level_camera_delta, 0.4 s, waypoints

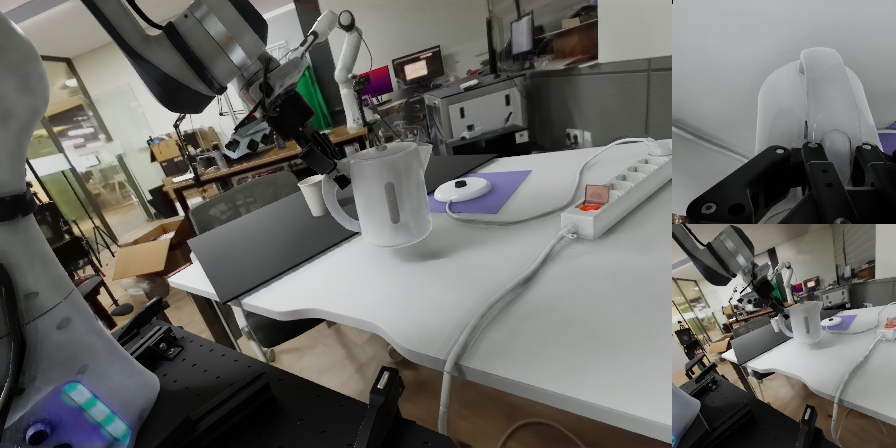R -27 135 581, 40 91 -6, 17 -1 99, 18. Camera 307, -10 34 93, 96 29 0

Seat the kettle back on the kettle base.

R606495571501441497482
